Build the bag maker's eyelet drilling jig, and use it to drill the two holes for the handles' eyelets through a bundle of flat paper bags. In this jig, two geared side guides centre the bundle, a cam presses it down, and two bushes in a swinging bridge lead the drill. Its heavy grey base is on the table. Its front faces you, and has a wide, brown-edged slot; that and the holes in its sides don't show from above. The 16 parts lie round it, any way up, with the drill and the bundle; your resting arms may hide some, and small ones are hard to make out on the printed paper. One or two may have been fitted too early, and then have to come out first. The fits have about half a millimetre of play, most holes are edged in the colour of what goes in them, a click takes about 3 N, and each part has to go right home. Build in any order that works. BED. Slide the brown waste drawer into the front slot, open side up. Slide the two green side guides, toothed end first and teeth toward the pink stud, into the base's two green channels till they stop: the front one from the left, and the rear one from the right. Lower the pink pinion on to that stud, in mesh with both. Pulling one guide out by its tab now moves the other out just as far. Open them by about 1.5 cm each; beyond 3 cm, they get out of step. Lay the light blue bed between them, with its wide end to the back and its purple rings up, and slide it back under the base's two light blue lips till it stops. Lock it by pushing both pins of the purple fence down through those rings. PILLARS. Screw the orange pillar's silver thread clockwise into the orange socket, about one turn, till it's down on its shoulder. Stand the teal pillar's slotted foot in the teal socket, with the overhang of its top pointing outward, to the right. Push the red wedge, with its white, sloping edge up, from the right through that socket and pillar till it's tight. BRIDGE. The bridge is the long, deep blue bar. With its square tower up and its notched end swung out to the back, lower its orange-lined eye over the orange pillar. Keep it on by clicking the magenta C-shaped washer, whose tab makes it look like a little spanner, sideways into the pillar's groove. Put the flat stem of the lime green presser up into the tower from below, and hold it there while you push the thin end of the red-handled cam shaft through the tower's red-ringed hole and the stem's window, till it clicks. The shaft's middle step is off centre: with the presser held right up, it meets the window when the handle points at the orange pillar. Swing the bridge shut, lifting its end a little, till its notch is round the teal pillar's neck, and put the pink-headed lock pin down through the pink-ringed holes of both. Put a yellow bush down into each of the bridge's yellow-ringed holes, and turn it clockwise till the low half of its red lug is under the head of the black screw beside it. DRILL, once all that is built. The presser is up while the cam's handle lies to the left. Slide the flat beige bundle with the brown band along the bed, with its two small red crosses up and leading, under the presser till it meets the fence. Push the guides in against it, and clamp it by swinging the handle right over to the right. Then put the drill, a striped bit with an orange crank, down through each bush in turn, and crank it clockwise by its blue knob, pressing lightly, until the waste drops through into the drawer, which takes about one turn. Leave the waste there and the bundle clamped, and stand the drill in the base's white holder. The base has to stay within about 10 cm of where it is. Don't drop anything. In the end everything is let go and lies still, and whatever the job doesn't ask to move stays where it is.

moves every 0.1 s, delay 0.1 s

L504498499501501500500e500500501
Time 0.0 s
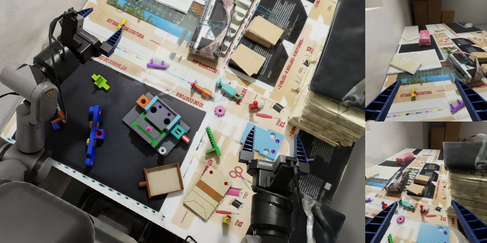C578 R564677282520527594598500479102e526685161 L452681365554527580583500444102e391703265

L514494498502504499500e499499503
L528488494504509497500e498497507
L541482490507513496500e496496511
L551479485508515495500e496494514
L558477479508518493500e496492517
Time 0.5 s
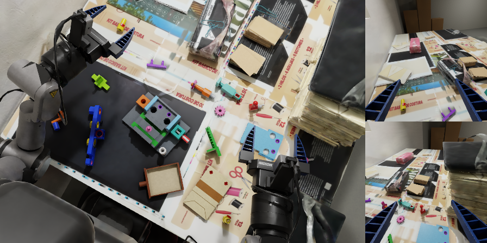C578 R564677282520527594598500479102e526685161 L464675362565519573575501433102e390702268

L561477472507520492500e495491519
L560479468507520491500e494489521
L557481465506520491500e493488522
L550486464503519491500e493486522
L542490467501517490500e493485522
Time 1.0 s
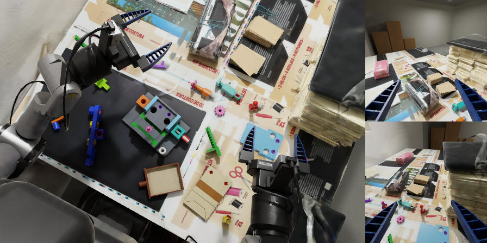C578 R564677282520527594598500479102e526685161 L494664346588498548548499412102e387696278

L534495473500514490500e492484522
L525501481498511491500e492482522
L517505490497508492500e492481521
L508508501496504493500e492481519
L501510512495501494500e492481518
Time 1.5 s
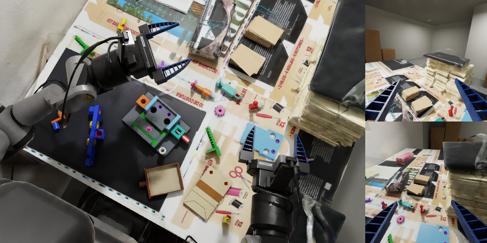C578 R564677282520527594598500479102e526685161 L507662337594482529528489405102e383688288

L495512520495498495500e492481516
L489513525497495496500e493483513
L484514530495493496500e492484512
L482513532497492497500e493484511
L482510530498492498500e494486509
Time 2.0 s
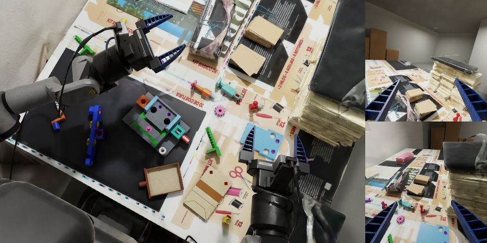C578 R564677282520527594598500479102e526685161 L502667349589476538533478408102e379680295

L483508526499493499500e495489507
L486505520499495500500e496492504
L491503512500497500500e497495502
L496501505e499498501
hold
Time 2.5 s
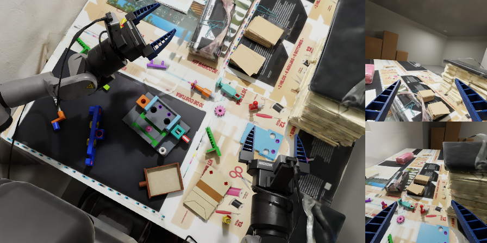C578 R564677282520527594598500479102e526685161 L495670359585475547541476412102e377675298

hold
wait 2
R497499503501499500500e501500501
R487495510503495500500e503499502
R474490520506490501500e506498505
R463484528510487501500e510498508
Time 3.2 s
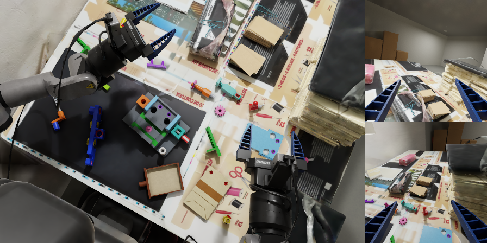C578 R560675285515524596599501484102e527684161 L495670359585475547541476412102e377675298

R456481532513485502500e511497509
R451479532514484504500e513496511
R453478530514486506500e515495513
R457479527514488508500e516493513
R465484523513491509500e516492513
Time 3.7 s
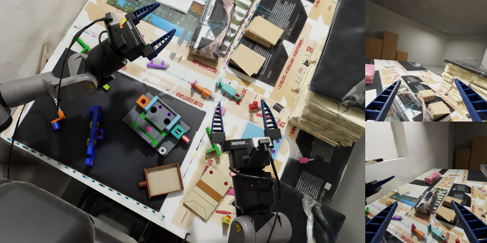C578 R538664300490500600599509510102e533683166 L495670359585475547541476412102e377675298

R476492521511496509500e515492513
R487500519508500510500e515491513
R497509517505503510500e514491512
R507519515501506508500e514490511
R514527513498509507500e515487510
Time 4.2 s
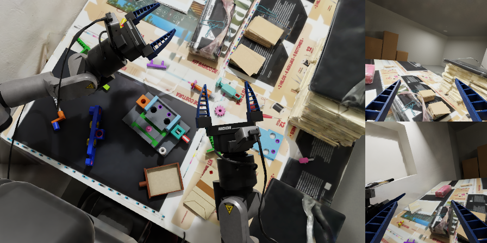C578 R532662310491481598596524514102e539679172 L495670359585475547541476412102e377675298

R517532509495510504500e513488509
R518534506494510503500e509492507
R518531503494509502500e507493506
R514525501495507501500e505495504
R508515500497504500500e503497503
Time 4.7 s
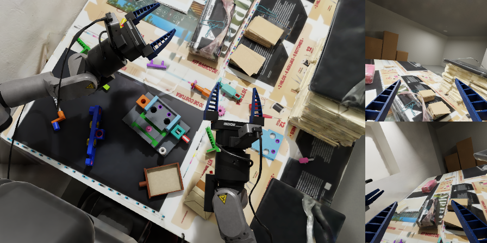C578 R541677313509488599595531495102e544675176 L495670359585475547541476412102e377675298

R503506500e502498501
hold
hold
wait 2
R512489511500504504500 L504480504497498496500
R524478522499509509500 L509460509494497492500
